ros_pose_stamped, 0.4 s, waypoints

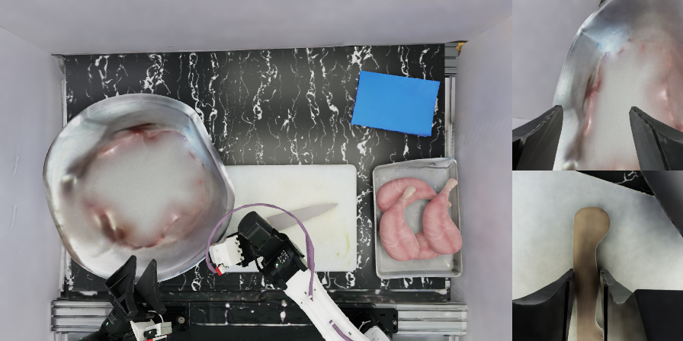R 248 37 32, -18 60 -78, 96 29 0, 24. L 219 265 179, 82 -56 -15, -40 -37 -84, 65. Camera 455 0 852, -2 1 -100, 0 -100 -1
right_pose: {position: {x: 0.2480, y: 0.0369, z: 0.0322}, orientation: {x: -0.560, y: -0.759, z: -0.197, w: 0.267}}
right_gripper: {position: 0.0243}
left_pose: {position: {x: 0.2188, y: 0.2649, z: 0.1794}, orientation: {x: -0.526, y: 0.545, z: -0.639, w: 0.134}}
left_gripper: {position: 0.0648}

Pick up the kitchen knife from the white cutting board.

right_pose: {position: {x: 0.2171, y: 0.0084, z: 0.0323}, orientation: {x: -0.476, y: -0.817, z: -0.159, w: 0.282}}
right_gripper: {position: 0.0000}
left_pose: {position: {x: 0.2189, y: 0.2649, z: 0.1792}, orientation: {x: -0.526, y: 0.545, z: -0.639, w: 0.134}}
left_gripper: {position: 0.0639}
